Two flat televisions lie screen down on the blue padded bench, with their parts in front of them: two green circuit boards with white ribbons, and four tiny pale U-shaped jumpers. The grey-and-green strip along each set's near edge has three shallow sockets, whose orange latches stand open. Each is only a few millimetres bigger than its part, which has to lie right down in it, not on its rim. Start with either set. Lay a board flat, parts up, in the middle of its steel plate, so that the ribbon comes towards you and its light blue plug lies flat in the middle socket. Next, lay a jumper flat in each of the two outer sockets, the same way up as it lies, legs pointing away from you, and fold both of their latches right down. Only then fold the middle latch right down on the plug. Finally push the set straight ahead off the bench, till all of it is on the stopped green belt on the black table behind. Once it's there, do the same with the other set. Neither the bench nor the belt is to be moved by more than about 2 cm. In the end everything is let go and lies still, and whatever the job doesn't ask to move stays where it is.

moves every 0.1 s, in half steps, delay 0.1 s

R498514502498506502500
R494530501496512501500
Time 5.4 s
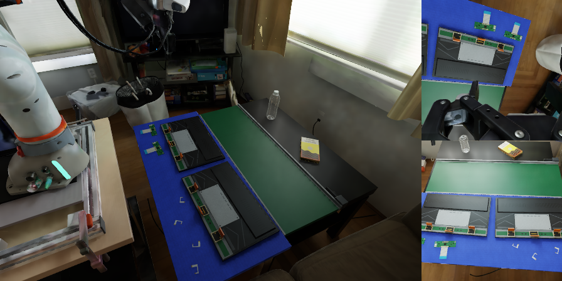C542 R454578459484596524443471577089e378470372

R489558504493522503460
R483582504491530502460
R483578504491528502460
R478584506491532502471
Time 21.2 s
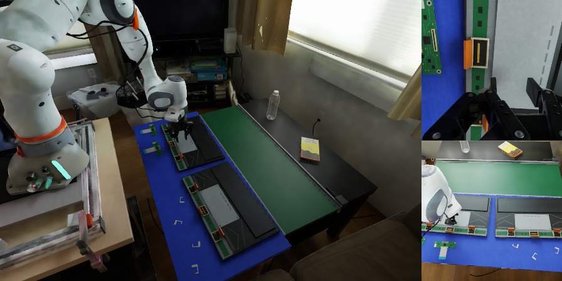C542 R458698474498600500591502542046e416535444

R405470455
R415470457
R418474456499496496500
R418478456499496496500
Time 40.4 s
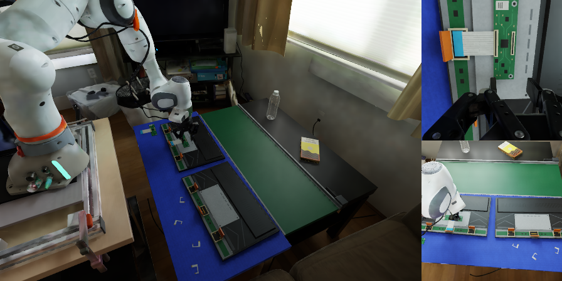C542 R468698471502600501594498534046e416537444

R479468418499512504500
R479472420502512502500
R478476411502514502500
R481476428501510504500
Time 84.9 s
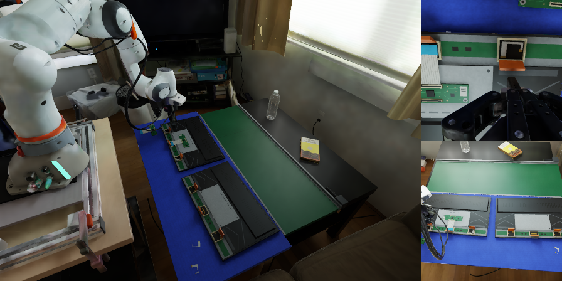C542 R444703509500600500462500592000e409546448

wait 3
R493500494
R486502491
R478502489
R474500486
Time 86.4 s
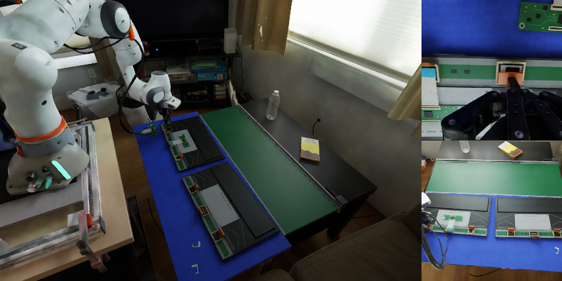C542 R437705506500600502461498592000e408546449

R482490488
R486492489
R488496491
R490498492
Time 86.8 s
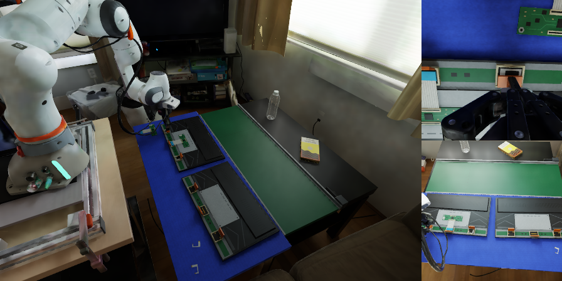C542 R436705506500600502461498592000e407546449

R490500492
R490502492
R490504492
R490506492
R490508492
R490508492
R490508492
R490506492
R490508492
R490506492
R490506492
R490506492
R490506492
R490490492
R490474492
R496456483
R504438474
R526438455
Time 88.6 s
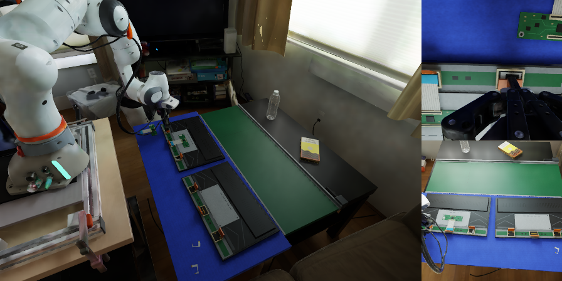C542 R435704504499600501461499592000e407544449

R545446436
R555458424
R561468415
R561474415
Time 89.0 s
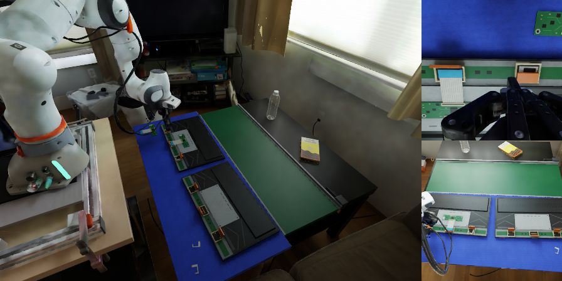C542 R440700497500600500463500593000e410538447

R556478420
R554478422
R553478424
R550476431
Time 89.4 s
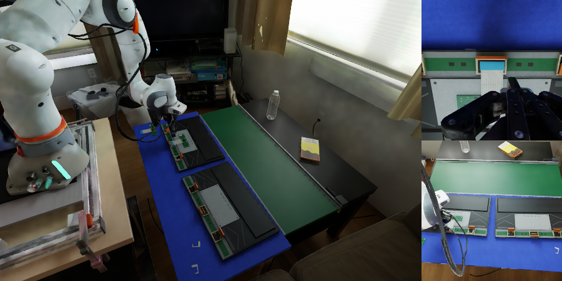C542 R449701483500600500464501593000e417536443

R550476431
R552476429
R541476443
R543478444
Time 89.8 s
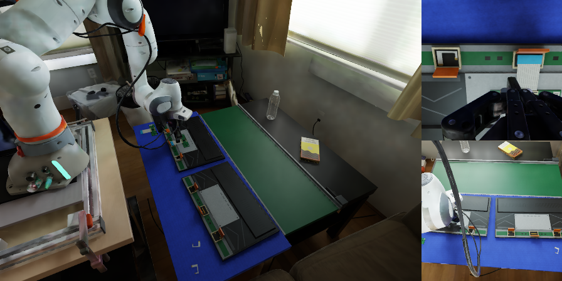C542 R456701472500600499464501593000e425535439

R543480444
R533480460
R531484460
R528486463
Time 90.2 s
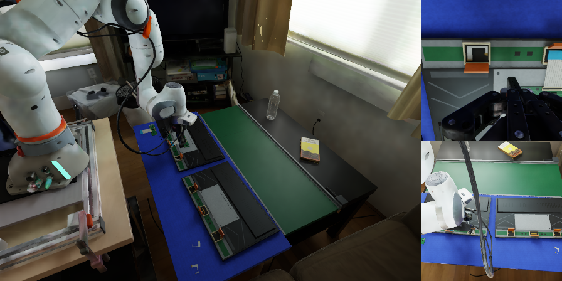C542 R461701463500600499464501593000e431534434

R523486470
R522488472
R522490476
R519492480
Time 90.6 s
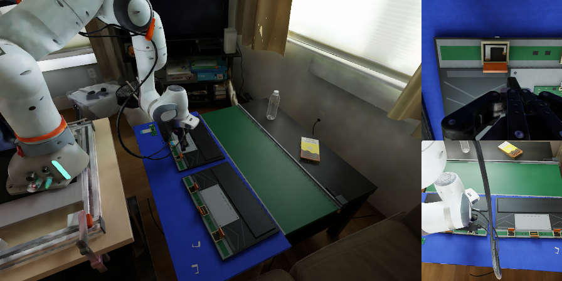C542 R464701457500600499464501593000e434534431

R517492487
R515492489
R514494491
R515496489
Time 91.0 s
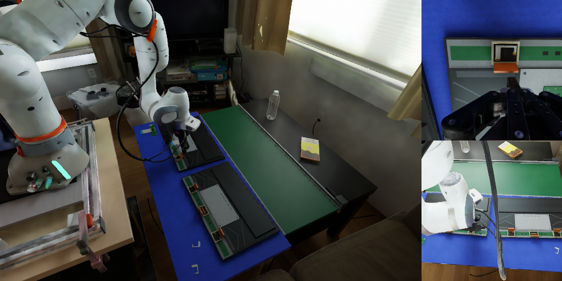C542 R465702454500600499464500593000e436534430

R514496493
R513496497
R512498503
R511498504
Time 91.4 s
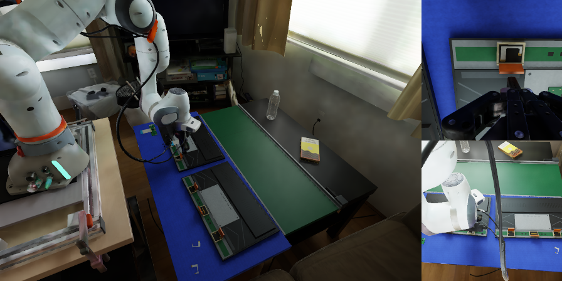C542 R466702453499600499463500593000e437534429

R509500504
R509500504
R509502504
R509502504
R509504504
R509504504
R511504504
R511504504
R511504504
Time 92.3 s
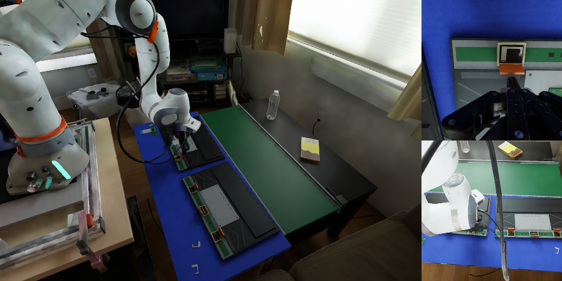C542 R465702453499600500463500593000e437535428

R513504507
R513502507
R511502506
R509502506
R505504503
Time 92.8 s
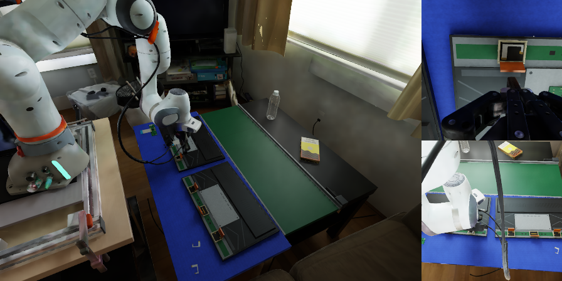C542 R467702453500600500462500592000e438535428

R502504502
hold
hold
hold
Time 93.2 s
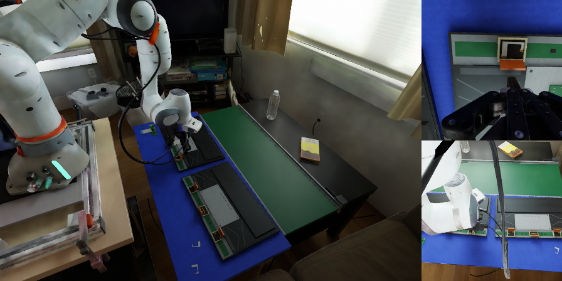C542 R467703453500600501462499592000e438536428

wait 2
R493498496
R485498493
R477500491
R472500488
R469498483
R467496483
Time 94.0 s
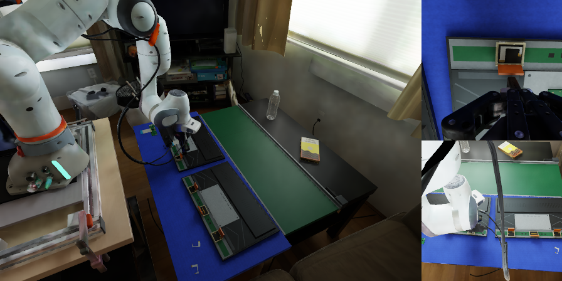C542 R465704453499600501461499592000e438536428

R467496481
R467496481
R467496483
R469496483
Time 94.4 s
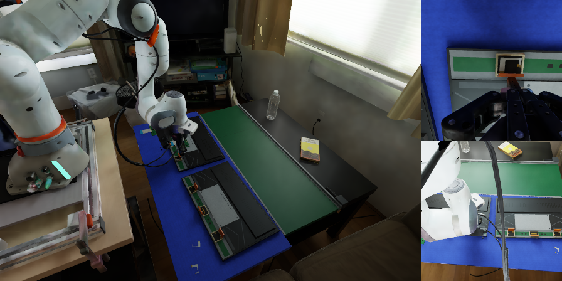C542 R462704452499600501461499592000e438536428

R475496484
R478496487
R480498488
R484500488
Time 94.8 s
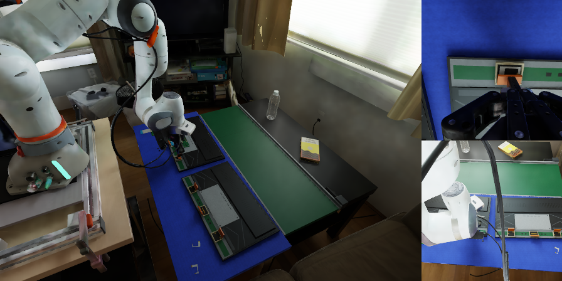C542 R459704451499600501460499592000e438536428

R486500489
R490502490
R491502492
R493502492
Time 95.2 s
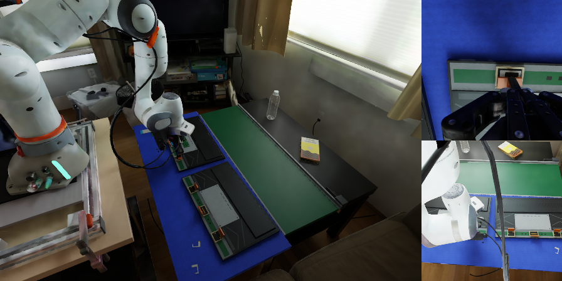C542 R458705450499600501460499592000e438537429

R493504494
R493504494
R493506494
R495506495
R495506495
R495506495
R495506495
R495506495
R495506495
R495506495
R495506495
R495490495
R495474495
R485454503
R475436511
R455438529496506499500
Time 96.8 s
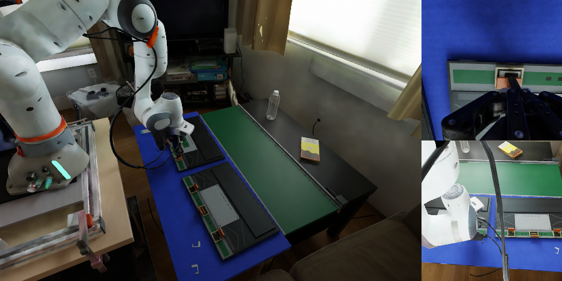C542 R458704451500600501460499592000e437536429

R437446544496506499500
R433460545496506499500
R426474547496506501500
R429482546496506501500
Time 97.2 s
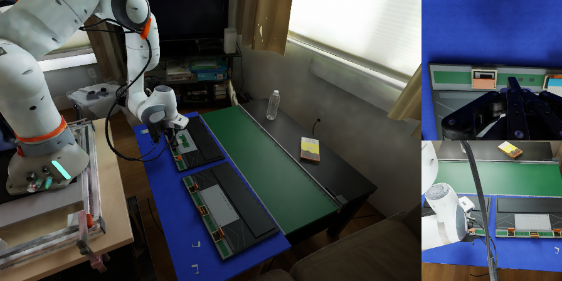C542 R452700457501600502459498591000e432532433

R448484532496506501500
R458490532496508501500
R468496534496508501500
R477498530496508501500
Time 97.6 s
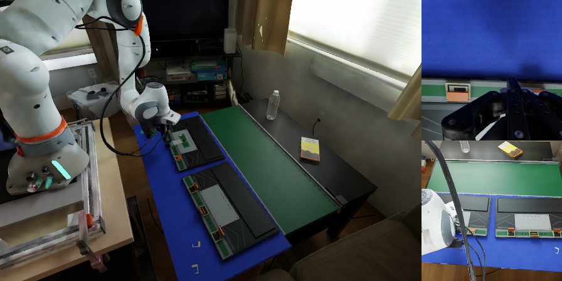C542 R442700465501600502459499591000e423532439

R481504529495506503500
R486510526495506503500
R491514523496506501500
R495512515496508501500
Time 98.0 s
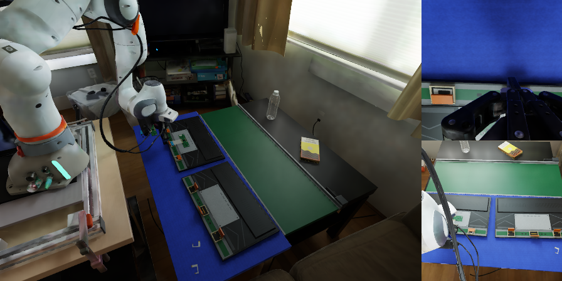C542 R439700470500600502459498591000e420533441

R496512511494508501500
R496510511494508501500
R496510511494506501500
R498506508494506501500
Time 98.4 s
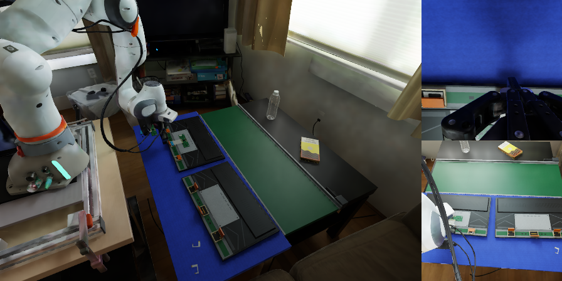C542 R437702473500600502460498592000e419535442

R502506502494506501500
R505504497494506501500
R505502495494506501500
R506502493496506501500
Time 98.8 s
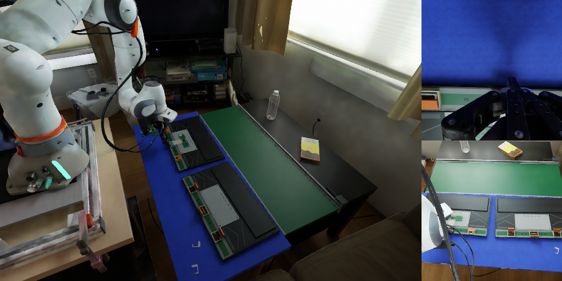C542 R437703474500600502460498591000e418536443

R503502495496506501500
R503502495496506501500
R503502497496506501500
R503502497496504501500
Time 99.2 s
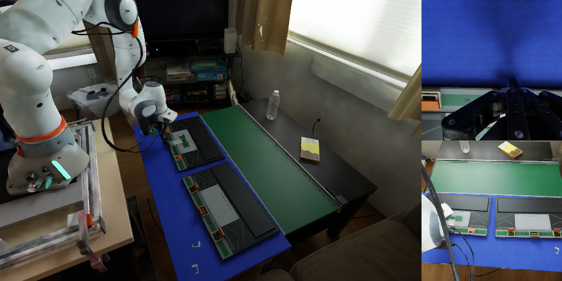C542 R437704474500600502460499592000e418536443

R503502497
R503502497
R503502497
R503502497
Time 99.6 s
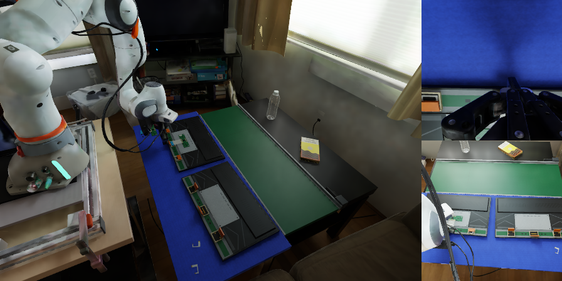C542 R437704474500600501461499592000e418537443

hold
hold
hold
hold
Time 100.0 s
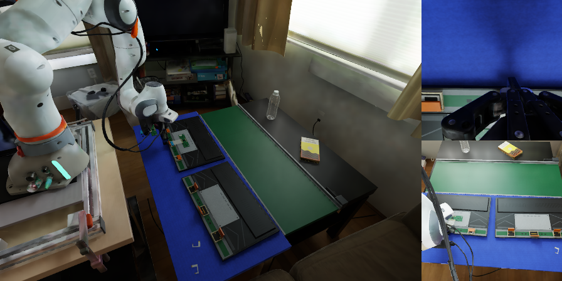C542 R437704473500600500462500592000e417537443

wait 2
R507500504
R513498507
R520498511
R524498511
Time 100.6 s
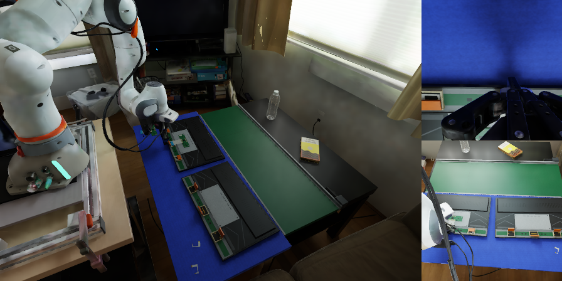C542 R438704474500600500462500593000e417537443

R524498511
R524498511
R527500510
R527500510
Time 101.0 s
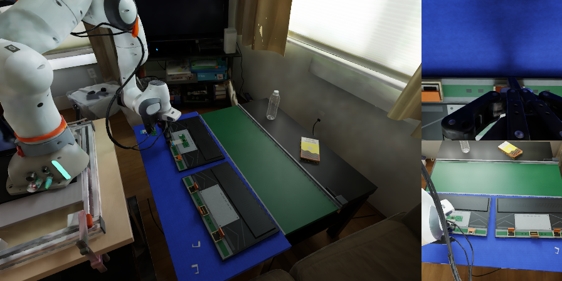C542 R442704475500600499463501593000e417537443

R527502510
R525504509
R519504506
R516506503
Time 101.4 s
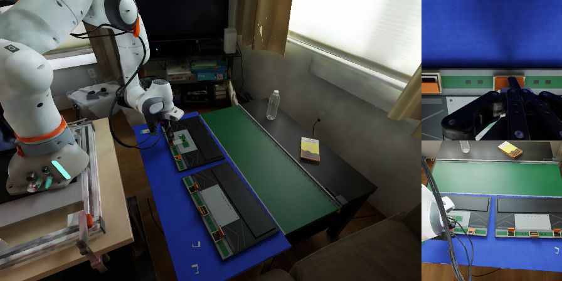C542 R445703477500600499464501593000e418537443

R514506503
R510508502
R508510500
R504510499
